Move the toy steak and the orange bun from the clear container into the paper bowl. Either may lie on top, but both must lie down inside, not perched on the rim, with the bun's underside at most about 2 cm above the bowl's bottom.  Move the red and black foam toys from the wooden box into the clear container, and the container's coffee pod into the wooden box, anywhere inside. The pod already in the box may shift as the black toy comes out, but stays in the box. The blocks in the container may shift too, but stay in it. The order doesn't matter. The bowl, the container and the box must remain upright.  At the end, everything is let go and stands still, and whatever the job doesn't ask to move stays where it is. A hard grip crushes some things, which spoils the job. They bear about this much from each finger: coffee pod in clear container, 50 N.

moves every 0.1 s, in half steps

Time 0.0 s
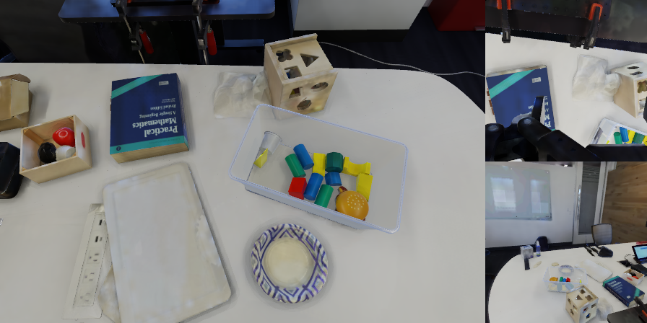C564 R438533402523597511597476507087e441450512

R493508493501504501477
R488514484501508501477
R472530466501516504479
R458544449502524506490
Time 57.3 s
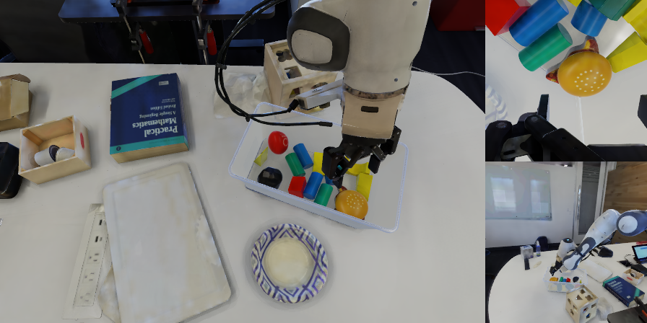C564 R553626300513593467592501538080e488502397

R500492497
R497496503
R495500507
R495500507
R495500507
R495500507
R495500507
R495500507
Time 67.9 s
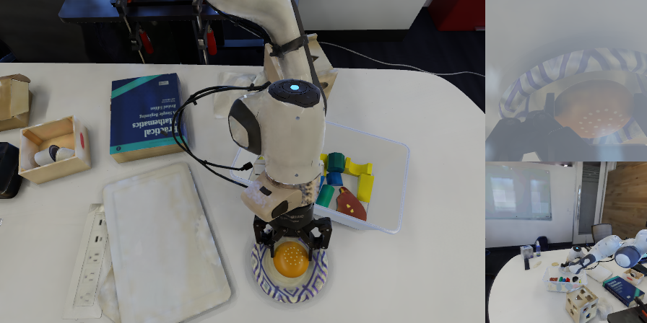C564 R521645265506587450599488490071e476542394

R489510491
R486510491
R485506492
R485504492
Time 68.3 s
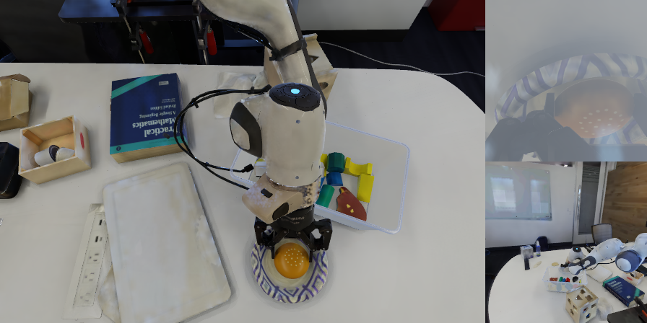C564 R521647265506586450599487490071e475547395

R483502493503504500514e484530506
R483500493503504500508
R483500493503504500508
R482500495
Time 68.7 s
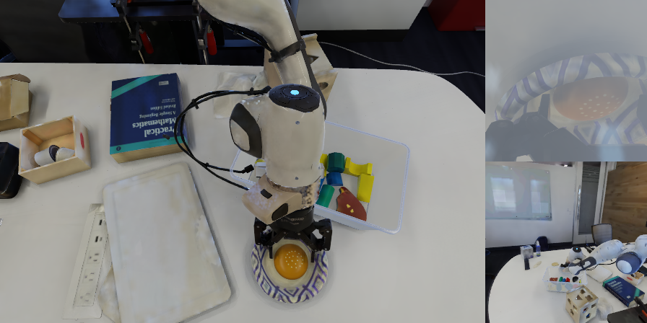C564 R521647264506586450599487489078e474549396

R485500495
R490500498
R496502501
R500504503
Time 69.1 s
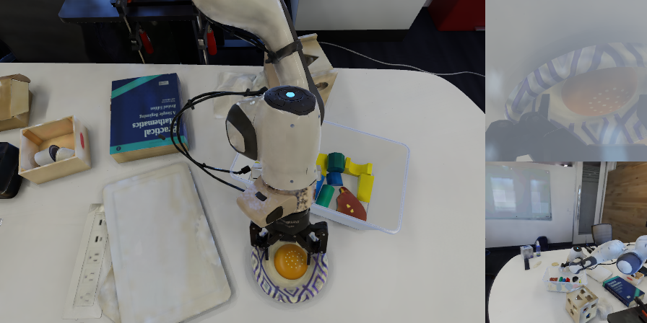C564 R519647264505587451598487488078e472550396

R503502503
hold
R501486501
R500474500
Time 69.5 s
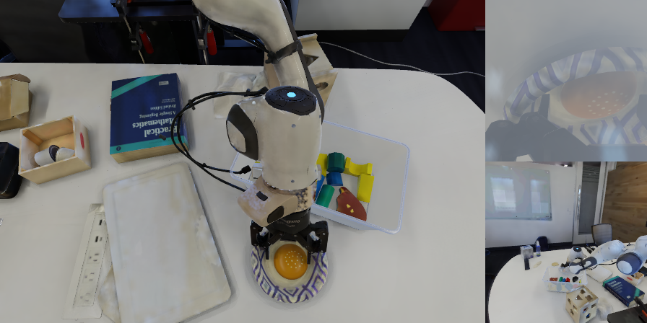C564 R519647264505587451598487488078e473549396

R500444500
R500418503
R504382510
R504356520505500503500
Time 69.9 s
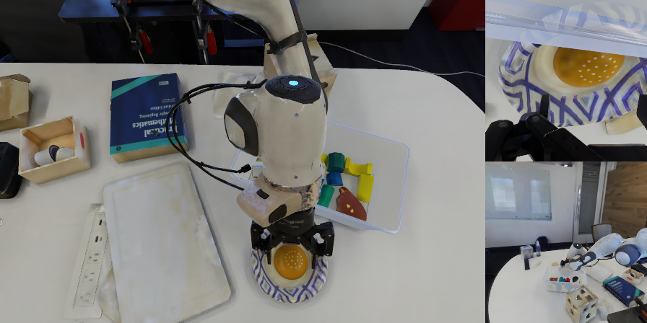C564 R520637260506585448598486489078e475537392

R516348539512496505500
R525348558517494507500
R534378577521490508500
R540406593526486512500
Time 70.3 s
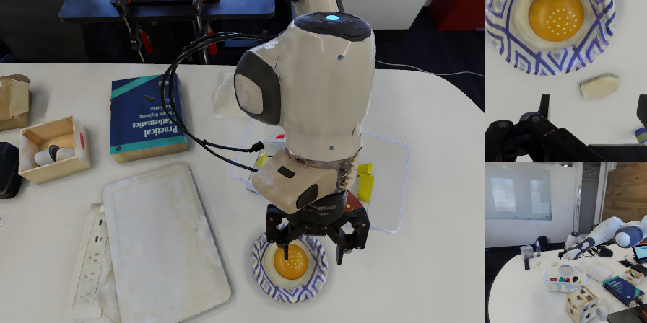C564 R526616262506587452599488490078e479516391

R546440601528482513500
R549460601528480513500
R552478598526478512500
R554488594526478512500
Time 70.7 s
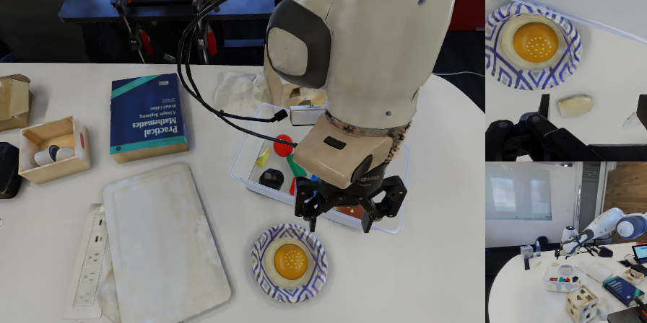C564 R536610273505593463600493497078e482506393

R555498590526476512460
R558502587525476510460
R560510580522476510460
R561518575521478508460
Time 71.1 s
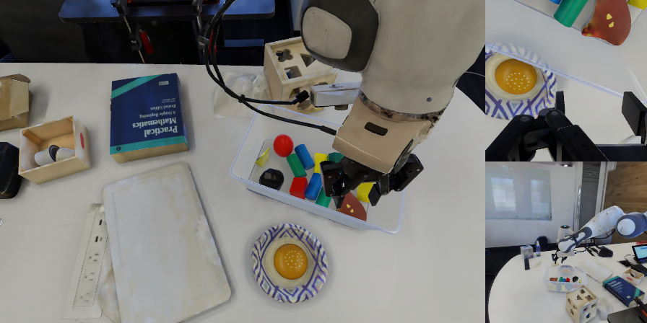C564 R545612285504597476600497507050e485505395

R553530563518480505464
R545540551514482504474
R533546537510486502484
R524548527507488502495
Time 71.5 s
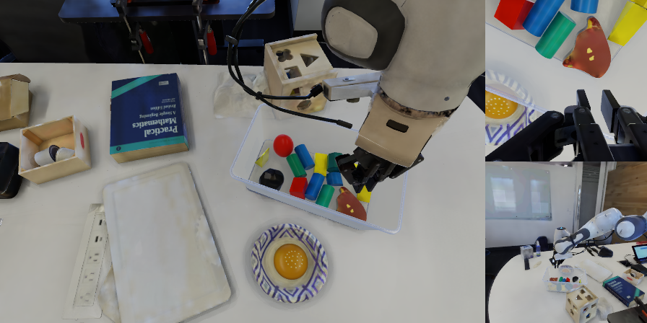C564 R551617293504598483599499513018e487508396

R517542519504490502500
R516534515503492500500
R513526512503494500500
R513520512503494500500
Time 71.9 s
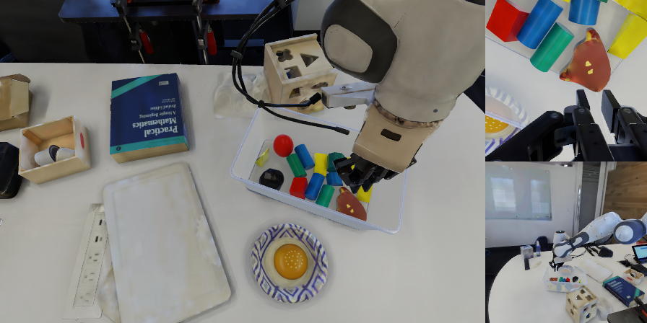C564 R552622294503599484599499514019e488513396

R512516511503494500500
R512516511501494499500
R512518511501494499500
R512516511500494500500
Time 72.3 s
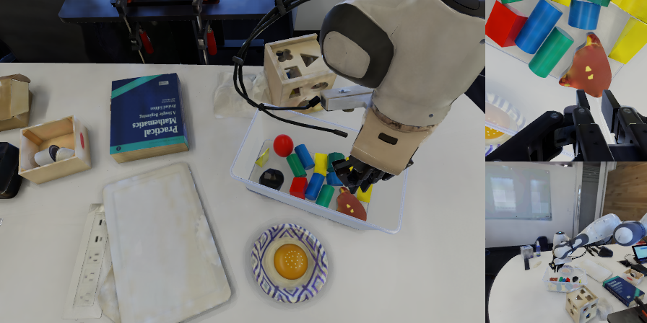C564 R552625295503599485599499514019e488515396

R511512509500494500500
R512506508500494500500
R511502506500494500500
R510500505500494500500
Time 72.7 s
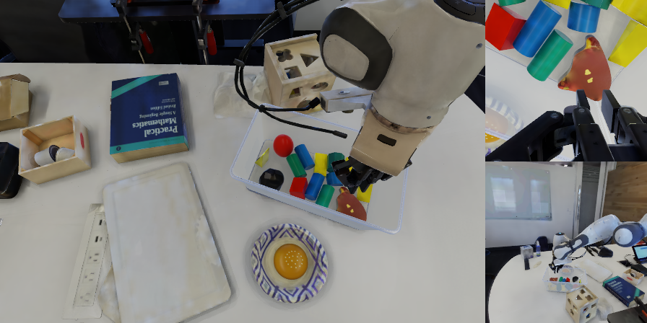C564 R553626296503599485599499515019e488515396

R510500505
R507502505
R505502503
hold
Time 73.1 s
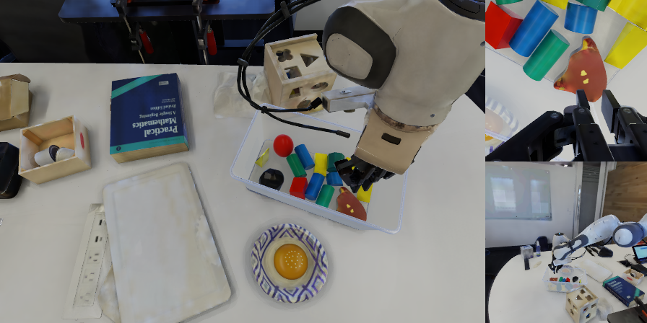C564 R554626296503599485599499517019e489516396

hold
hold
hold
hold
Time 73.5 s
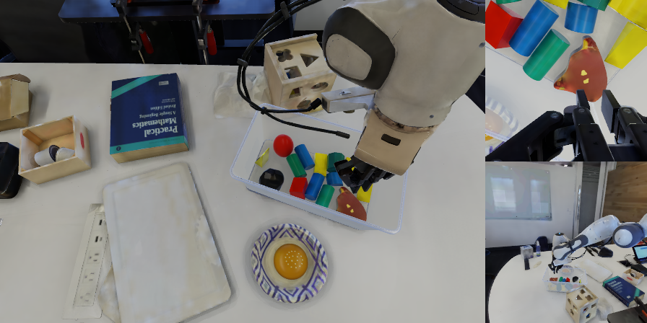C564 R554626296503599485599499517019e489516396

hold
hold
R501510510
R499518517
R500544524499498501500
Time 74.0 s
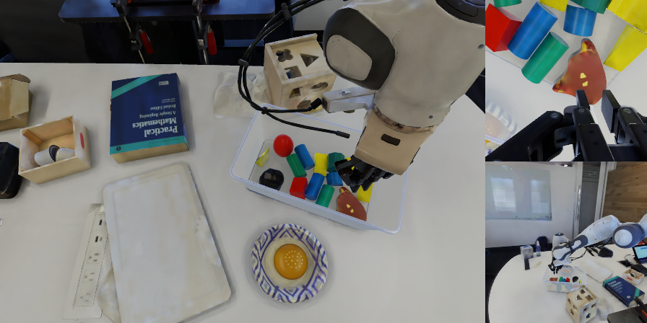C564 R554627297503599486598499517019e489517397

R498566528
R499574523
R501576513
R501560501
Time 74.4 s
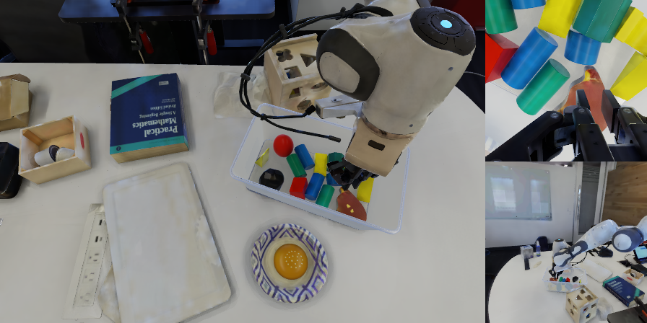C564 R553638302502599488598501519019e490521397

R503544492495502497500
R507528486495502497500
R509520484495502497500
R508516485495502497500
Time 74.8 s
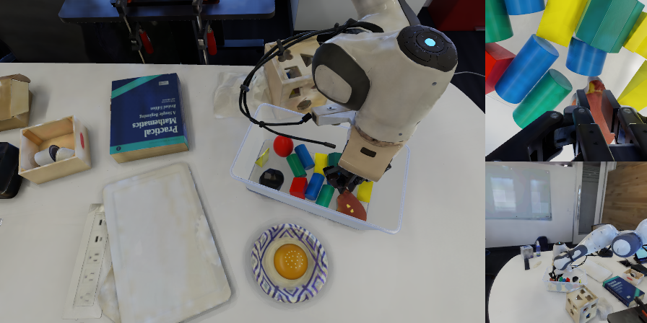C564 R553642301502599487598501519019e490526398

R506514489
R503510492
R503506492
R502502493
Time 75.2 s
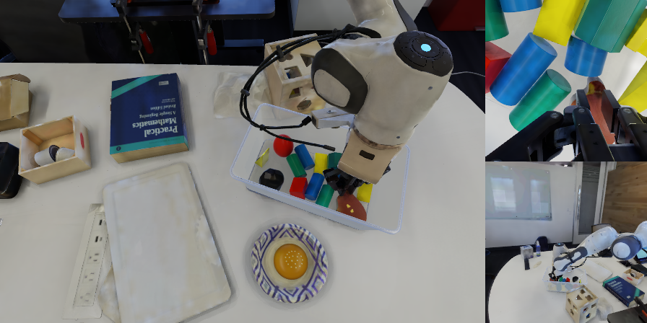C564 R554644301502599486598500519019e490529398

R502500493
R502500496499502499536
R502500496499502499536
R500502497499502499533
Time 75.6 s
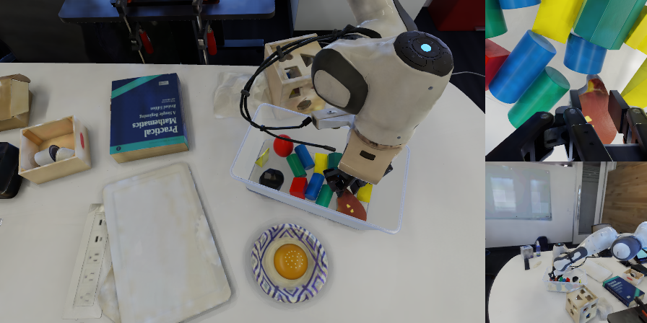C564 R554644300503599486598500519036e490530398

R500502497499502499523
R500508497499502499514
R500514497
R500518497
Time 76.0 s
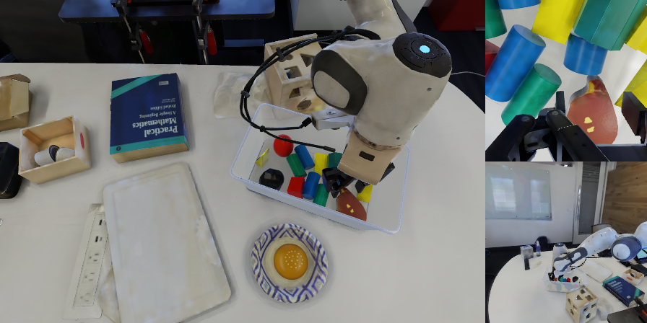C564 R554645300503599486598500519055e490531398

R500520497
R502518496
R502516496
R500512497
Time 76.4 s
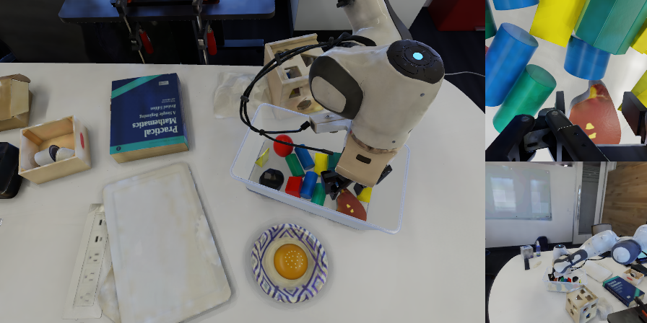C564 R554647300503599485598500519055e489534399

R500510497
R499506499
hold
hold
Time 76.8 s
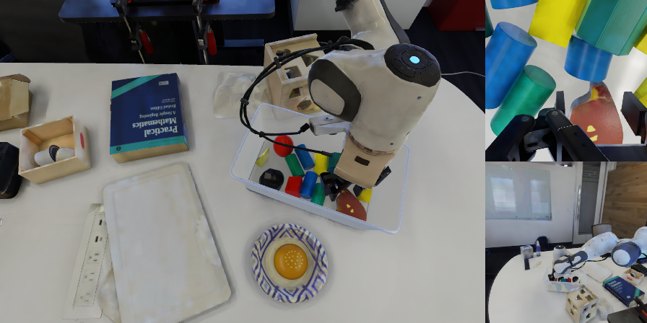C564 R554648300503599485598499518055e489537399

hold
hold
hold
R500500503501500501460
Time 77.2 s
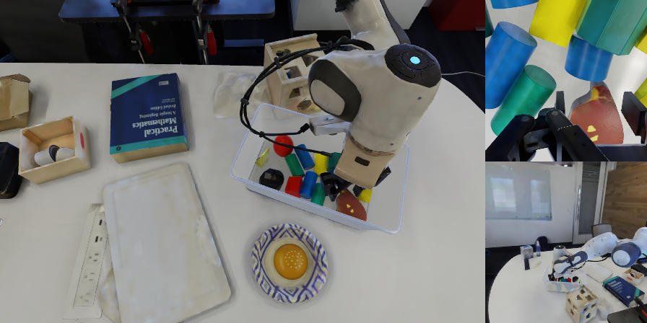C564 R554648300503599485598500518054e489537399

R500500503501500501460
R501498501500500500460
R501498501500500500460
R501500501500500500460
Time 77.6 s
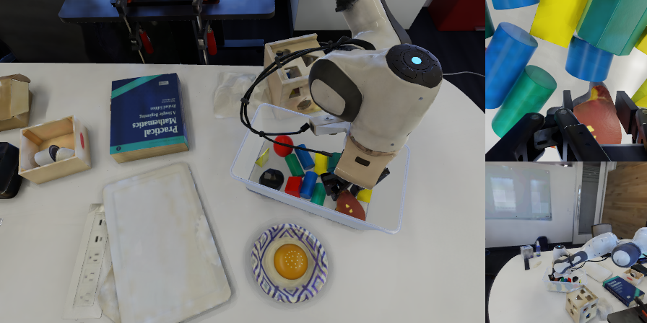C564 R554648300503599485598500518043e489537399

R501500501500500500460
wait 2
R500488503
R498476507
R496450514
R494424521
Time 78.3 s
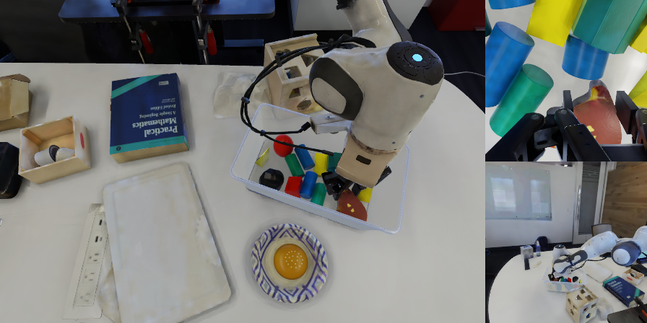C564 R555647300504599485598499518043e489534399

R491384524
R487356525
R483336526
R477330528
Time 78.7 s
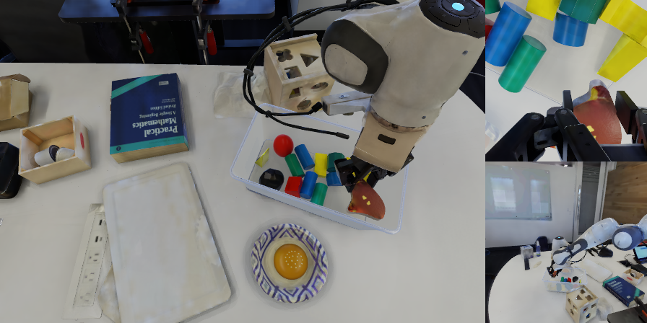C564 R557628298505599484598498518043e490516397

R458354519503502503490
R439382509
R420420494504506502490
R406448479503506500490
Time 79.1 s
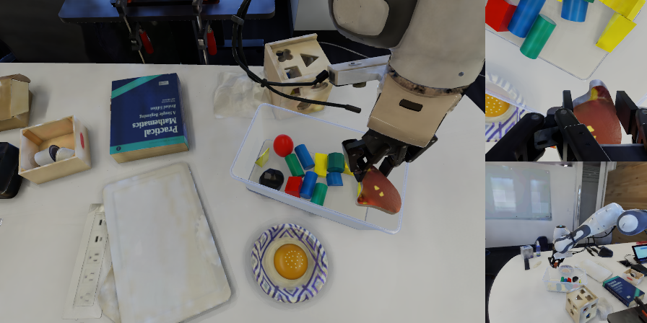C564 R552611295505598482599498515043e487501397

R403470469503506497490
R409482463500506494490
R416488459499504493490
R425490457498504491490
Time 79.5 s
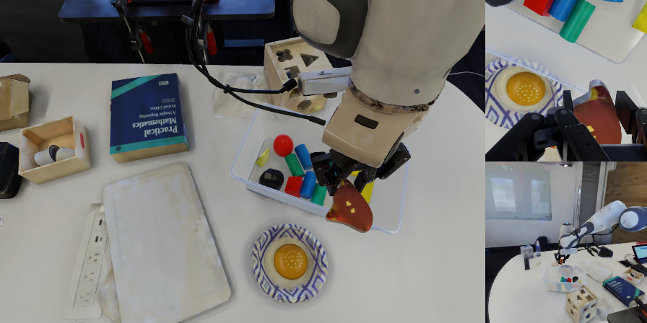C564 R538609288504598482600497509043e481499395

R430498455499504490490
R433504452498504489490
R438520448497502487490
R442534444495502488490
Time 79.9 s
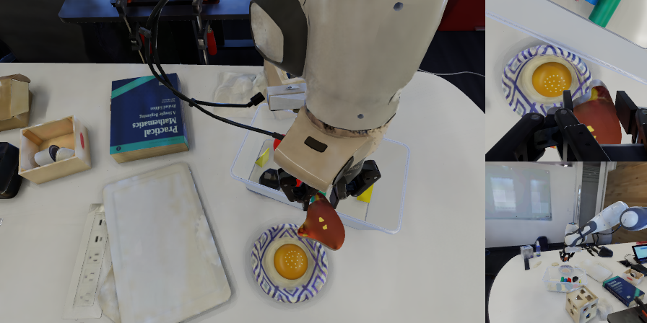C564 R527610281506598482600495505043e476500392

R456552448495502488490
R470560454495500491490
R484558461495498491490
R496550469493498493490
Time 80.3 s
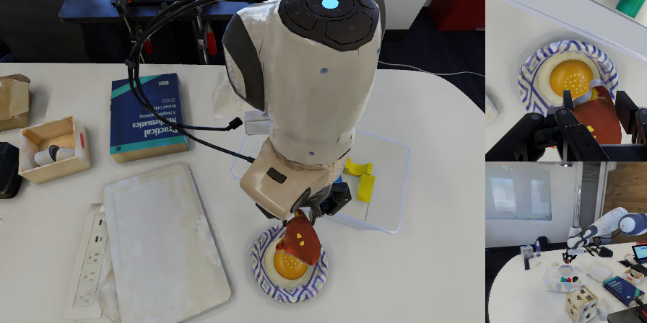C564 R520618277507598482600493503043e473507389

R502540472493498493490
R503530476493496493490
R504522478495496494490
R503518479495496494490
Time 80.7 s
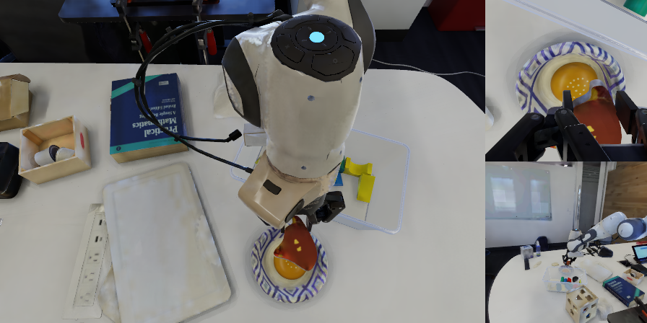C564 R520623276508598481600492502043e473513389

R501514480495496494490
R501516483496496493490
R501518486498496494490
R501516486498496494490
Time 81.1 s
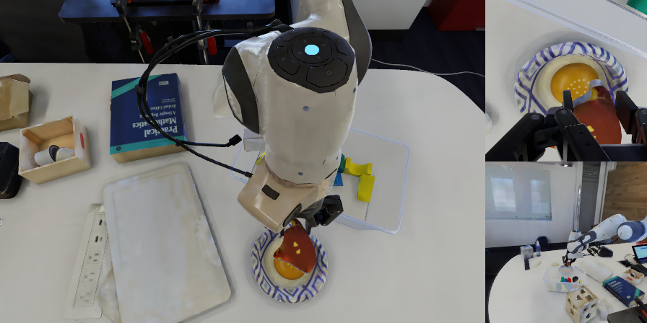C564 R520626275508598481600492502043e473515389

R501510486496496496490
R502506487496496496490
R501500489496496496490
R501498489496496496490
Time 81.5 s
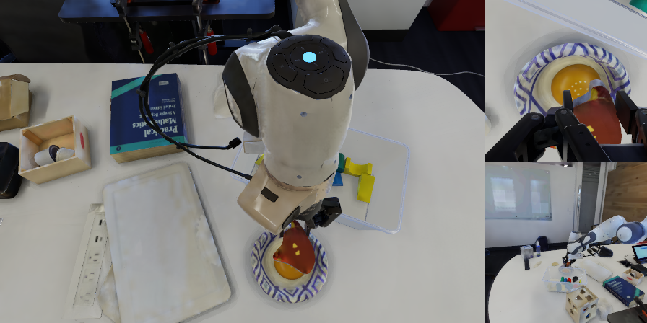C564 R520627275508598480600492502043e473517389

R502498490496496496490
R502498490496496496490
R501498492497496497490
R499500493
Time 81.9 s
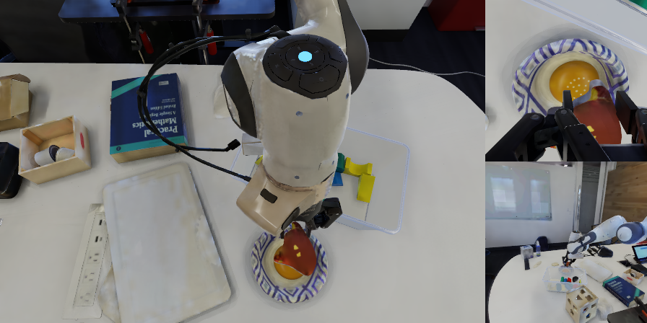C564 R520626274510597479600491504043e473517389

R499502496
hold
hold
hold
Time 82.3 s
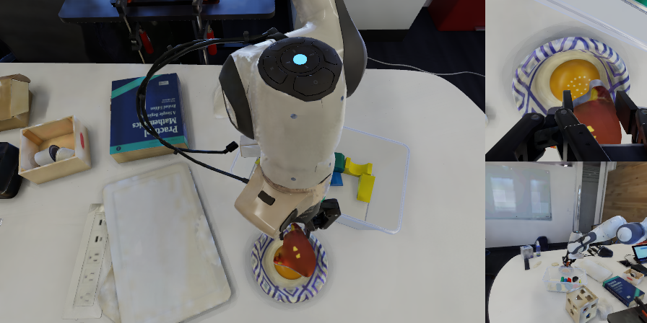C564 R520627273511597479599490504043e473518388

hold
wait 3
R499512501500498500490
R497524500499494501490
R496550496499490501490
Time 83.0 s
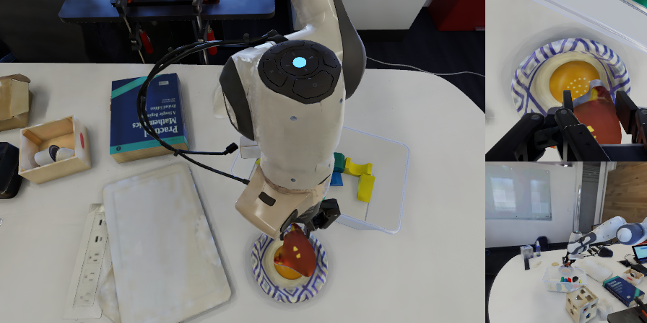C564 R520628273511597479599490506043e472520389

R495572494496488501490
R495576491496490501490
R496572493496494501490
R499554490
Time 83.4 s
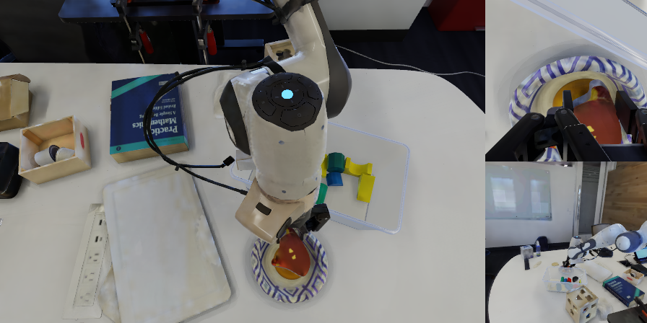C564 R519639274511597479599491510043e472530389

R501536489
R504522489
R502514493
R502510496
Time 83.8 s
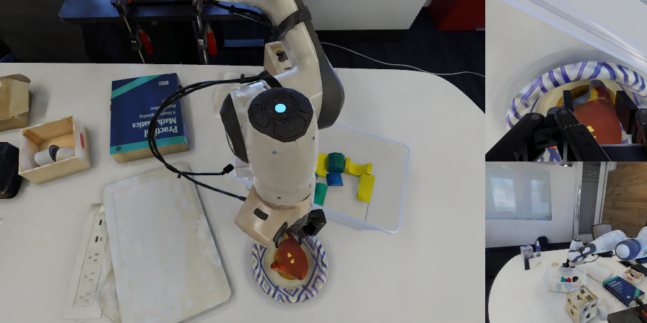C564 R519643272512597477599490511043e472539391

R503510500e500562521
R504506502
hold
R492502499
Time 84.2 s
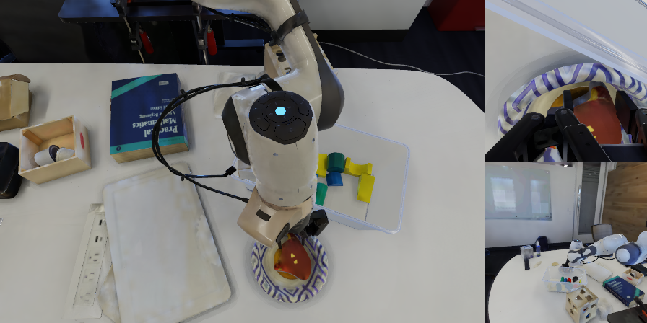C564 R521644272514596477599489511043e472545393

R489500499502500506490
R490500501504500507514
R493498501502500506508
R497500503501502504508
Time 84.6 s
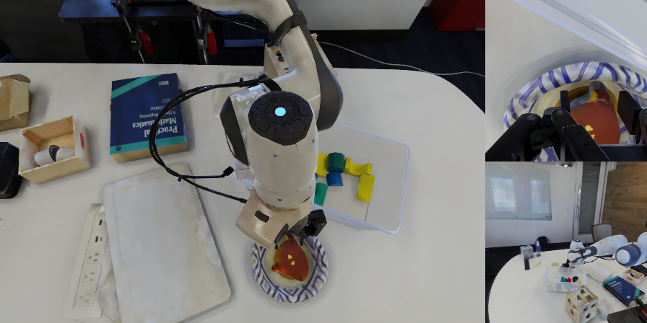C564 R519644272512597477599490512049e471547394

hold
R503502503
R503502503
R504488502
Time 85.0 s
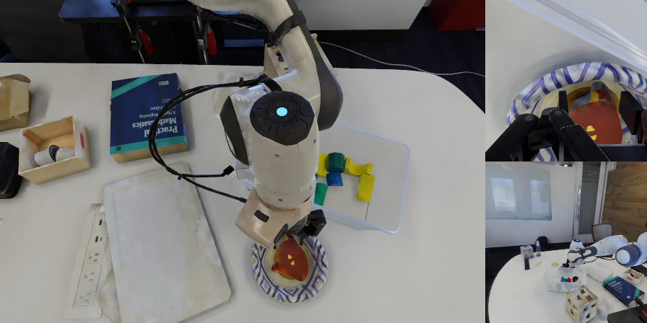C564 R519644272511597478599491511050e471546394

R504476502
R503438500
R501404501e511312461
R498372507e511284464
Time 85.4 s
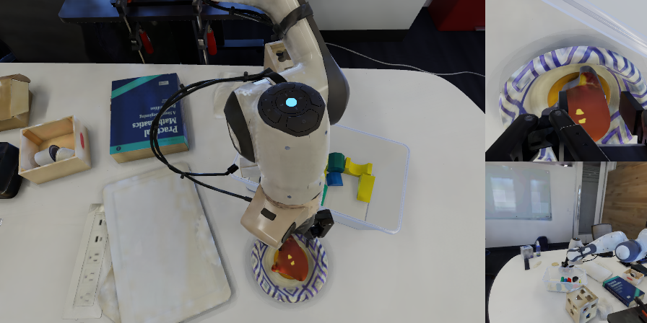C564 R522638270512596475599491511050e472538392

R486354515507500502500
R475366520507500502500
R467388526507500502500
R464426532508500501537
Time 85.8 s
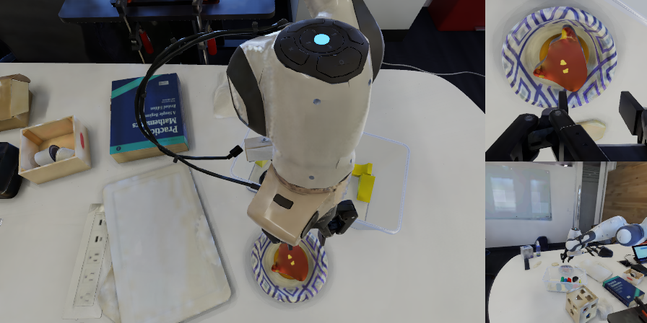C564 R523619268511596475599492511052e474519389

R468452533508500501537
R471476531507500499534
R474488528507500499524
R476494524504500499515
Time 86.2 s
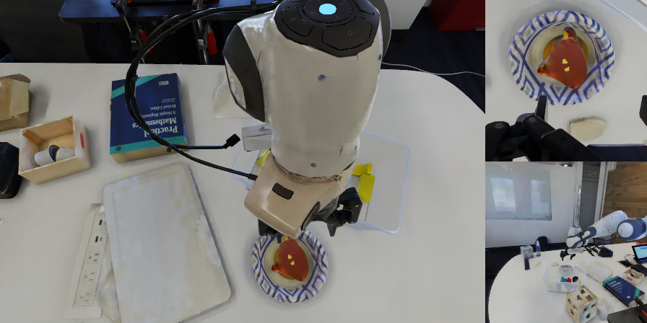C564 R522615270510597477599492511085e473512389

R478494520504500499505
R479492516
R479488513
R484492515
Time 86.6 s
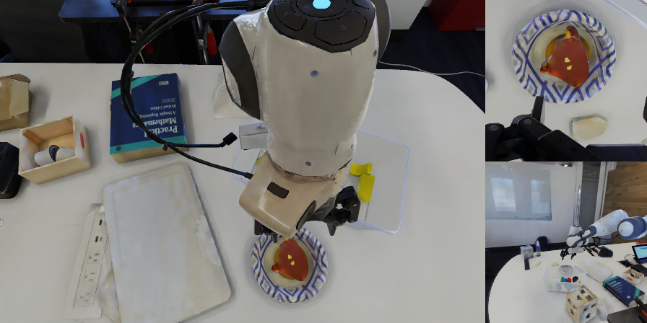C564 R521613270511597476599492511087e473510389

R486502520
R488520526
R493532528506498500500
R496534522
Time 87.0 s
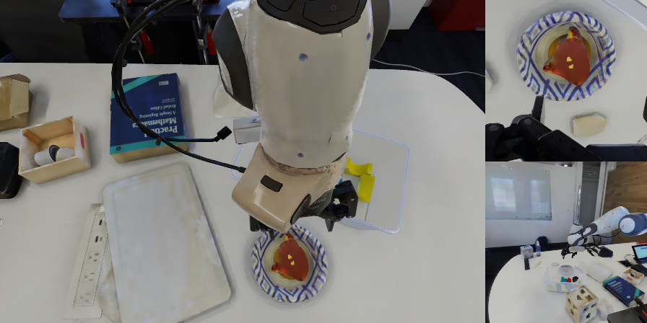C564 R520612271511597477599491511087e473506389

R498526513
R501512504
R503500497
R505496493
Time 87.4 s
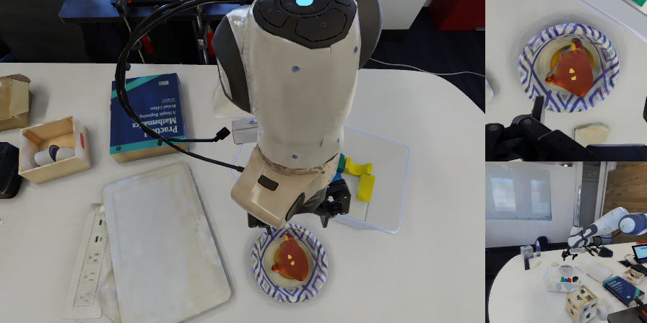C564 R519615273511597478599492511087e473506389

R505496493
R505496493
R505496493
R503498495
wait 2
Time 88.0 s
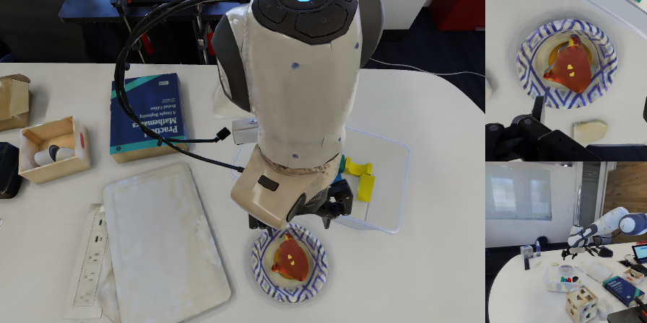C564 R519614272511597478599491511087e472506389

R500504500
R500504500
R500504500
R500504500
R500504500
R500504500
R500504500
hold
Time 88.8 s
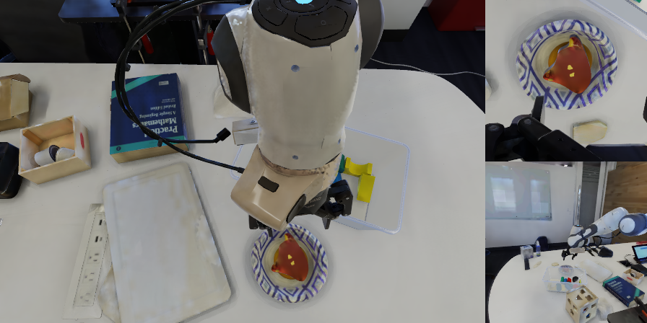C564 R519614272511597478599491511087e472506389

hold
hold
hold
hold
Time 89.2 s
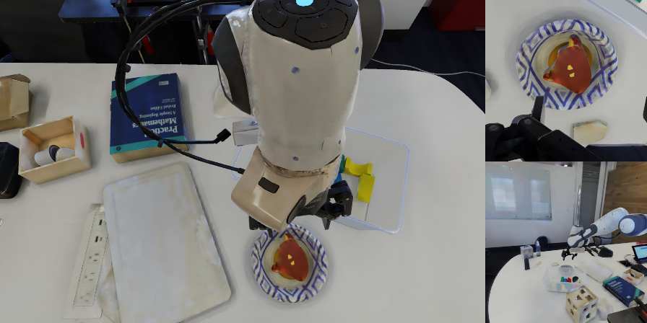C564 R519614272511597478599491511087e472507389

hold
hold
